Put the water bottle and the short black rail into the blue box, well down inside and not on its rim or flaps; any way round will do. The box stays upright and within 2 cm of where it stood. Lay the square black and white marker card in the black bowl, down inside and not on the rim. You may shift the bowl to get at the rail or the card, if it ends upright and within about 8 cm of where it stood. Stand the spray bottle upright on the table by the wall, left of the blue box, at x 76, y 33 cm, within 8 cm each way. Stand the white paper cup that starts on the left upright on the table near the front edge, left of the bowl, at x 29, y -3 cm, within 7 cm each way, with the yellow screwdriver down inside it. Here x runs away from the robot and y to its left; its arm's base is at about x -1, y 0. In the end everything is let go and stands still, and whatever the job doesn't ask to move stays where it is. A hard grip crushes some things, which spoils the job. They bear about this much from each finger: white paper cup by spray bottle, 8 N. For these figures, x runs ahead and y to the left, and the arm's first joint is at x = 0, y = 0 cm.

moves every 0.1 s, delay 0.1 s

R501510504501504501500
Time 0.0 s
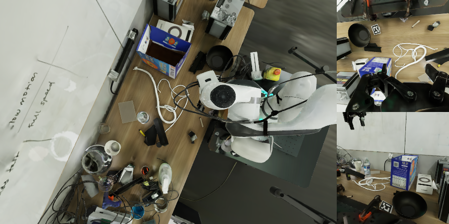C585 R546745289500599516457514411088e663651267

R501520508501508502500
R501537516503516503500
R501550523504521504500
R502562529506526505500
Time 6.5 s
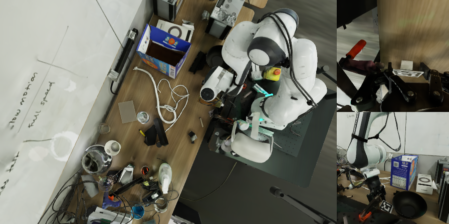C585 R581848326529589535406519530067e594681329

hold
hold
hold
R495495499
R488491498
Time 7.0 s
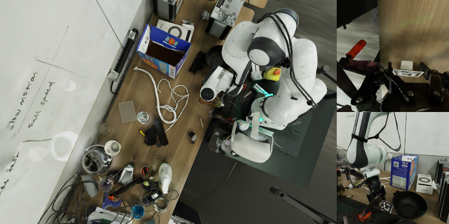C585 R581848325529589535406519529067e594680329

R488476498
R489462499
R488449491
R488440483502500502490
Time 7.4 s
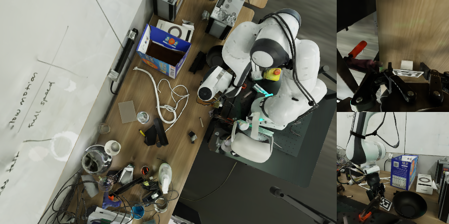C585 R577843323530590532407521530067e596676326

R489439478503501502490
R490441477503501502490
R496451491502503503490
R501460505501505504490
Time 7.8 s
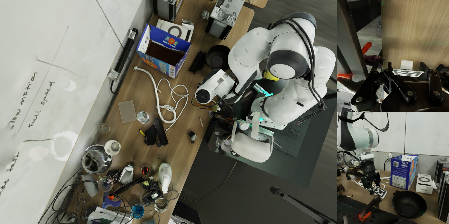C585 R572828315529591531407519531067e602664315

R510472530500509506490
R517481547499512507490
R523488565498515509490
R527492575497517511490
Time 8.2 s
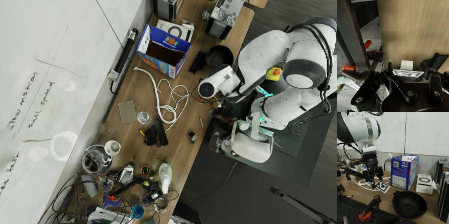C585 R572820322525593527409513539067e611657308

R527494579497517512490
R526496578497516512490
R521502566498513510490
R515508555499510508490
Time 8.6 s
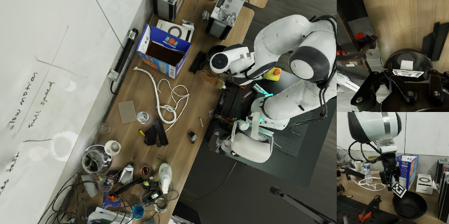C585 R579818345517597519416504555067e619656312

R508523537500506504490
R503538523500503502490
R499549511
R497555505
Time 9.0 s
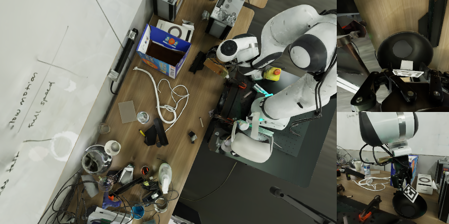C585 R583821356512598518420499559067e622658318

R495551503
R494545504
R495538505
R496533506e479528523
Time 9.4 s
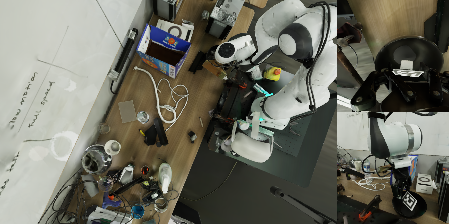C585 R583832356512598516420500560067e618666329

R497525506e483521516
R497519505
R498513505
R498510505
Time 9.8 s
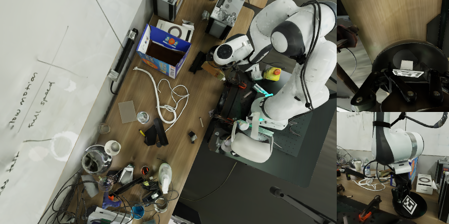C585 R583837356512598516420500560067e614670332

R499509505
R500509505
R500508504
R500507502
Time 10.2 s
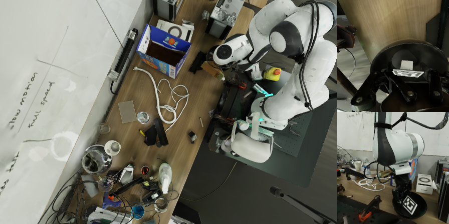C585 R583838357512598517420500560067e614671333

R500504502
hold
hold
R502498501
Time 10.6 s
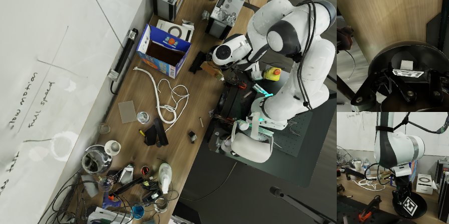C585 R582840357512598517421500561067e613673334

R502498500
R502498500
R502498500
R502498500
R501498500
R501498500
R501498499
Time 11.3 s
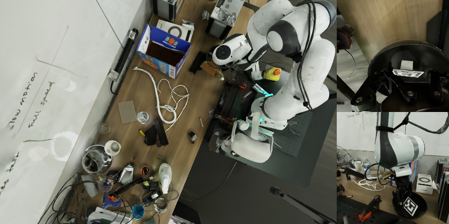C585 R582840357513598517421500561067e613673334

R500498499
R500498499
R500498499
R500498499
R501498499
R501498499
R501498499500501500514
R501498499500501500510
R500499499500500500510
R500500499499500500505
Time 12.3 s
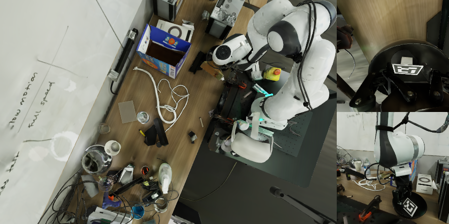C585 R583839357513598518421500561075e613672334

hold
hold
hold
hold
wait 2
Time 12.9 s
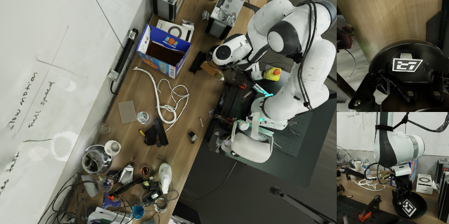C585 R583839357513598517421500561077e613672334

hold
R501490500
R501479500
R499464500
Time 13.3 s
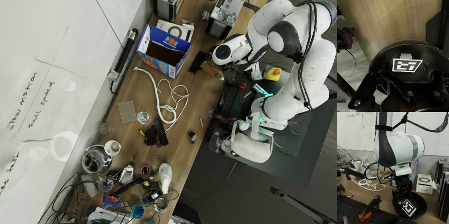C585 R582839357513598516421501561077e613671333

R499452499502499500500
R491452494505496498511
R485456489508493495511
R471466480512489492508
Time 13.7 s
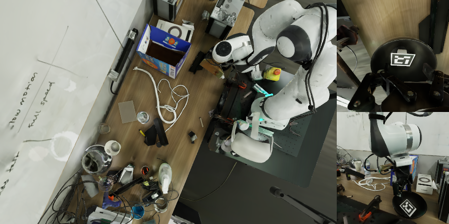C585 R580828356513598517420500560083e616665326

R458475475515486490500
R449490478518484490500
R443503483520483491500
R443519496521484493500
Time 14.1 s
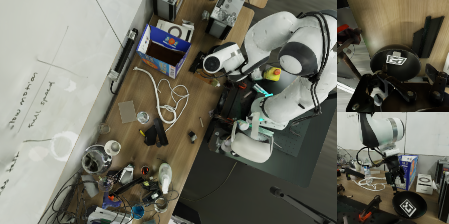C585 R570821349520593532412502547087e611661316

R443533505520484494500e439541510
R450540509515488496500e442545514
R457542510512490498500
R470534511508494499500
